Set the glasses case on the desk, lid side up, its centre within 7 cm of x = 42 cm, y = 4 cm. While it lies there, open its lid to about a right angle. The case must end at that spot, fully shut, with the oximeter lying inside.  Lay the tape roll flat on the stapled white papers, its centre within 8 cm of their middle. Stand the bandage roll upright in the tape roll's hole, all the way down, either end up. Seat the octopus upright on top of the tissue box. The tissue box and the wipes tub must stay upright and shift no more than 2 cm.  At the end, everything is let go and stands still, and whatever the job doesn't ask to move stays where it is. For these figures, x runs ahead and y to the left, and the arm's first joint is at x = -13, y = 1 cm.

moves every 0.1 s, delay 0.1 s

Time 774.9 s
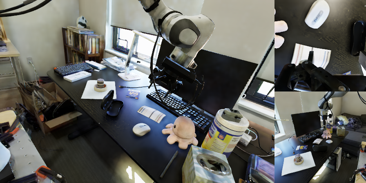C527 R537575396469595508408468524085e457467342

R594492459494503479500
R580513466494503480500
R567531474494502482500
R546538484495501486500
R531537491496500489500
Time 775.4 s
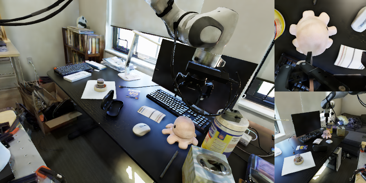C527 R565575381492600503405491530088e463472341

R519522496497500492500
R513508498498500494500
R508499499498500496500
R507495499498500496500
R506495499498500497500
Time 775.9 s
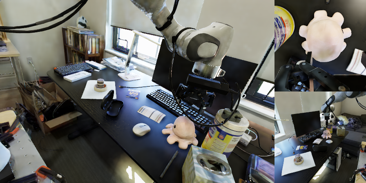C527 R570584380497600502405497530088e465476342

R505496498498500497500
R503497499
R501498499
R500499500
hold
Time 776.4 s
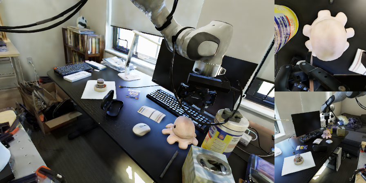C527 R572583380500600500404500530088e465476343

hold
R498500499
R498500499
hold
R498500499
R498500499
R498500499
R499507500503502499500
R500514500507504498500
R501525501512507496500
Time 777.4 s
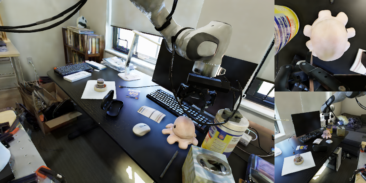C527 R572584380501600500405501531088e465476343

R500533502516509496500
R498534502514507497500
R497532503511504498500
R498527505508501499500
R500525508506499500500
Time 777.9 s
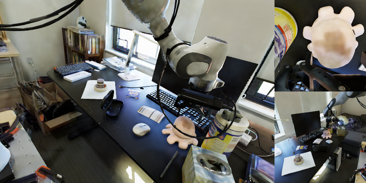C527 R572595379507599511409502541088e466477341

R502525509505498500500
R504526508504498501500
R505525508504498501500
R506524507504498500500
R508517508504498500500
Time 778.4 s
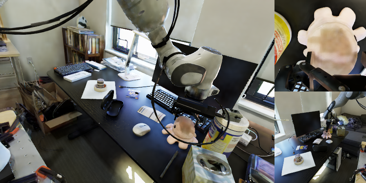C527 R571603379507599513409501541088e468479341

R508511508504498500500
R508506508504498500500
R508505508504498500500
R508504508504498500500
R507505507504498501500
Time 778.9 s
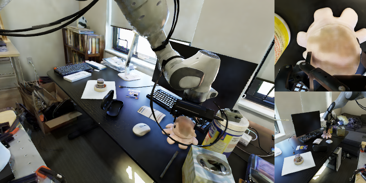C527 R571605380508599513409502541088e469481341

R507505506503498501500
R505504504
R502503503
R500501502
hold
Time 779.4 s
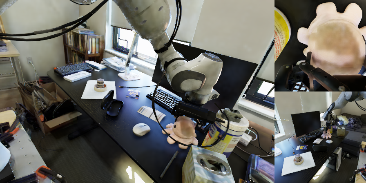C527 R573607381508598516408501539088e471483341

R498499500
R498499499
R498499499
R498498498
R499498498
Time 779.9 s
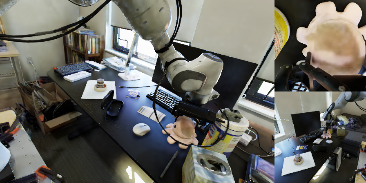C527 R573607382507598516408500539088e471484341

R499498498
R499499498
R499499498
R499499498500500500460
R499499498500500500460
R499499498500500500460
R499499499500500500460
R499499499500500500460
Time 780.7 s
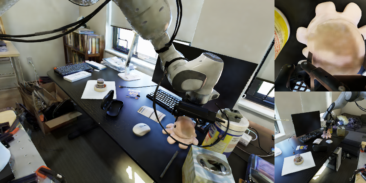C527 R573607382507598516408500539085e471483341

R499499499500500500460
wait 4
R497488499
R495477499
R491456499
R487439498
R479425486499498500490
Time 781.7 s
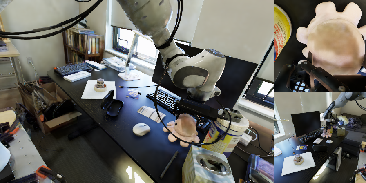C527 R573601381507598517408499539085e469480339

R472419474499497500490
R466420456498495500490
R462424442498493500490
R471437425498491500490
R481449415498490499490
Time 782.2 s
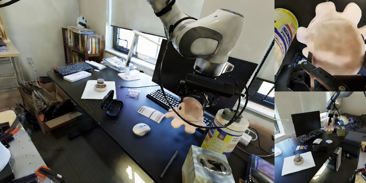C527 R567573370506598518406499535085e458463332

R497467408498490499490
R509481406498491499490
R518492409498491500490
R523497414499491500490
R523511438499493499490
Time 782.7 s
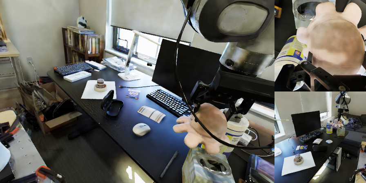C527 R566561335504598518403499525085e451455320

R524524460499494499490
R520533484500496499490
R517536499
R518530505
R518524505
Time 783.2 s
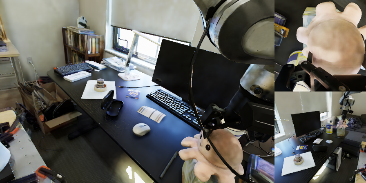C527 R567569319501598518402497519084e456458316

R518514505500500497490
R518507505500500496490
R518503505500500496490
R518502505500500496490
R517502505500500496490
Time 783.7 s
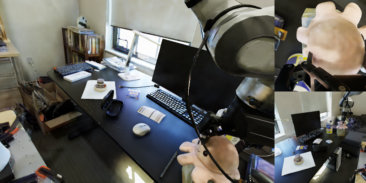C527 R568573320500598518402497519084e458460316

R516502505499500496490
R514503504
R510503503
R505502501
R502501500
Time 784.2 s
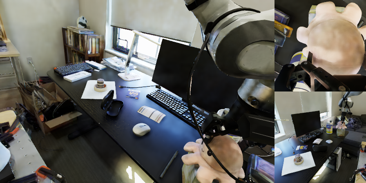C527 R572574321504598517402500519084e460461316

hold
R499498499
R498498499
R498499499
R498499499
R498499499
R498499499
R498499499
R498499499
R498499499500500501514
R498499499
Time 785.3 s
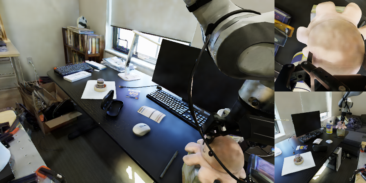C527 R573574321504598517402501519084e460462316

R498499499
R498499499
R498499500
R498499500
R498499500
R498500500
R498500500
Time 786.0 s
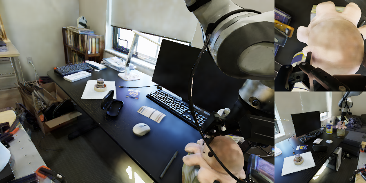C527 R572574321504598517402500519088e460462316

hold
R499492500
R500484500
R500466500
R501451500
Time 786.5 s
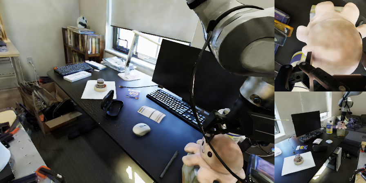C527 R572571321503598517402499519088e459461316

R513446517501500499500
R526448534502501498500
R543464556503500498500
R556481570504500498500
R560496571504500498500
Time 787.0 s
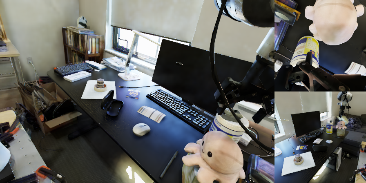C527 R578551330505598519402501519088e458460318

R562505566504500499500
R553510549504500499500
R545509536503500499500
R532507520503501499500
R522505510
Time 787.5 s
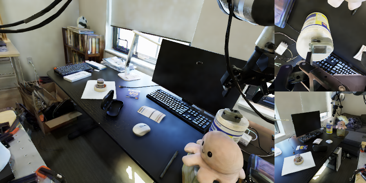C527 R592549351506597521402502519088e469473323

R515504505
R510504503
R508504502
R507505502
R506505502
